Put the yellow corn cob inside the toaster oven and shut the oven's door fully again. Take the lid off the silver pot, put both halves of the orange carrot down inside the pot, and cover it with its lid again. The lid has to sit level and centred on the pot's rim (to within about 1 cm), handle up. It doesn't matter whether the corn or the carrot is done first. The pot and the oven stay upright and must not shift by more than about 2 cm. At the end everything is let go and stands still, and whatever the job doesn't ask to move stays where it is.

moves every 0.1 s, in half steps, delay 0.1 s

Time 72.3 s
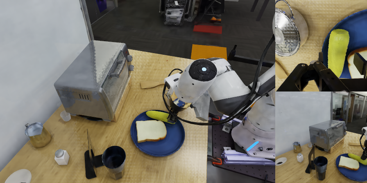C542 R539644372494593535469532411059e630506341

R504516504502502500500
R505536507
R505550508
R504558502498506500500
R500558496496506498500
R497548492494506499500
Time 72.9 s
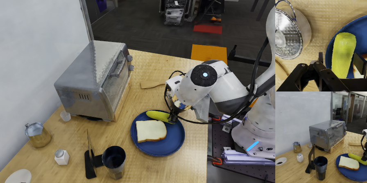C542 R541648375494592538470535411059e626506342

R493540489494506499500
R489534489494506499500
R489532491496506500500
R489530493496506500500
R489530493496506500500
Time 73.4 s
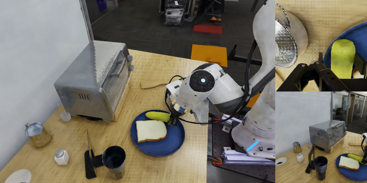C542 R542654375494592538470534411059e620506346

R489526493496506500500
R487520493496506502500
R487516491496506502500
R487510491496506502500
R487508491498506502500
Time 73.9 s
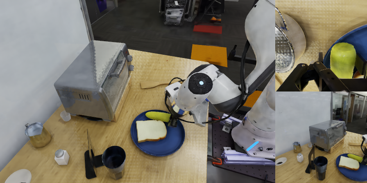C542 R542657376495593537470534411059e616506349

R485506491
R487506491
R489506493
R494506495
R498504500
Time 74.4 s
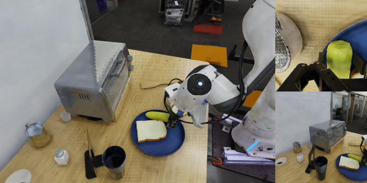C542 R540657374494593536468533411059e614506350

hold
hold
R504498504
R504496504
R502496502
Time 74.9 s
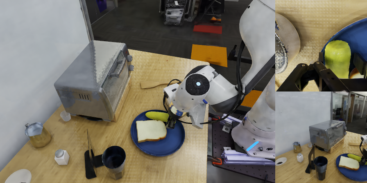C542 R540658374495593536467532411059e613506351

R502496502
hold
hold
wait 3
R500498500500498500460
R500498500500498500460
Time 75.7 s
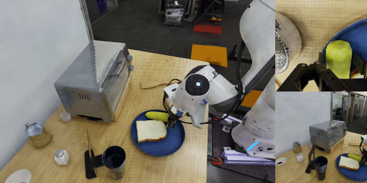C542 R540658374495593536467533411057e613506351

R502500498500500500460
R502500498500500500460
R502500498500500500462
R502500498500500500462
R502500498500500500462
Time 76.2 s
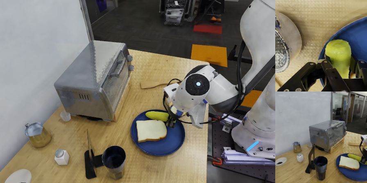C542 R540658375495593536467533411038e614506350

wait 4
R500478498
R498456496
R489422483
R482394474
R474398458502494502490
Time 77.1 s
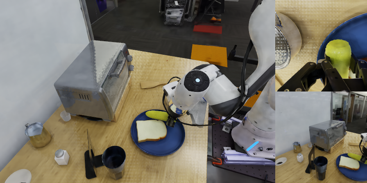C542 R539652372497594535466532412037e619506346

R467412445502492502490
R463430437500492500490
R462454428498492500490
R461472422496490498490
R459484416494490497490
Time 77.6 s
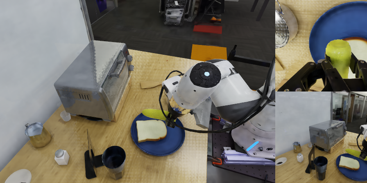C542 R534638360492593537469533411037e633506339

R468494433494492495490
R470504427494494495490
R471514419494494495490
R470518405492494495490
R473518421492496495490
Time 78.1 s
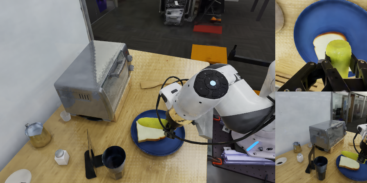C542 R530636347489593536475532409037e632506339

R475522421494494495490
R477526420494494495490
R478532410494492497490
R480528426494494497490
R483534424494494497490
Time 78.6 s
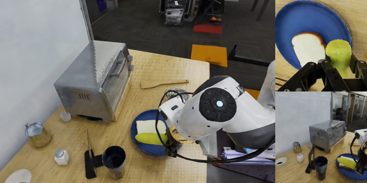C542 R528639332488594533480530407037e626506340

R483540422494494497490
R484548412494494497490
R484542426494496497490
R486550434494498497490
R487552447494500497490
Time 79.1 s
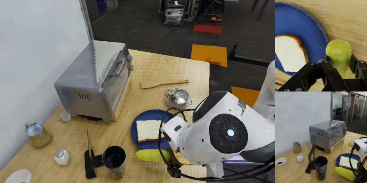C542 R528644319486594532485530406037e617507342

R488554453494502497490
R490550457494502495490
R489538465494502495490
R486534475
R485530485
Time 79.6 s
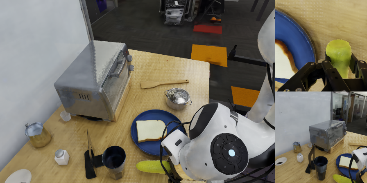C542 R529651313486594531486529405037e606509346

R485530491
R485530493
R484530495
R484530495
R484530495
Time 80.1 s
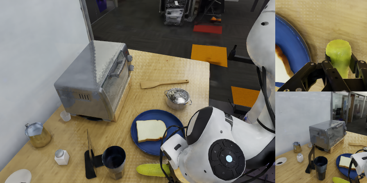C542 R529655312487594530486529405037e601510347

R484524495
R484520495
R484514495
R484512497
R484510497
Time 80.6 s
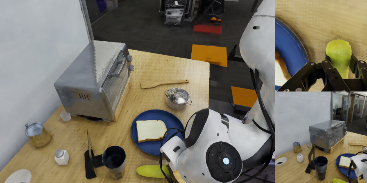C542 R529657311487595530486528405036e598511348

R484510497
R486510497
R490508497
R496506498
hold
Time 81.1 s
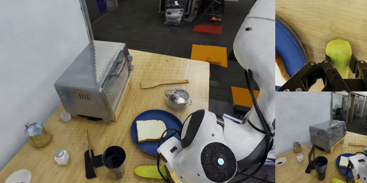C542 R527658311488595530485528405036e596512349

hold
hold
hold
R500500500500500500521
R500500500500500500521
R500500500500500500521
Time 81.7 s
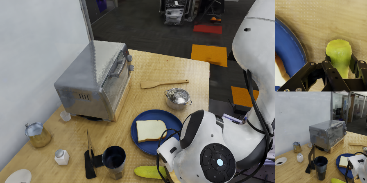C542 R527658311488595530485528405039e595512349

R500500498500500500515
R500498500500500502507
hold
hold
hold
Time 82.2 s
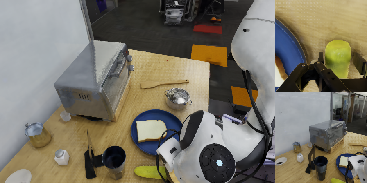C542 R527659311488595530485528405058e595512349

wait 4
R502472496
R505446492
R507414491
R509390491502498498500
R498368518506498497500
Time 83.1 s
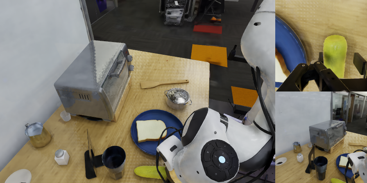C542 R526652309488595528484526405058e601511347

R490356543510500495500
R476356568511500491460
R465362579509500489460
R458376591507500487460
R455388594505502484460
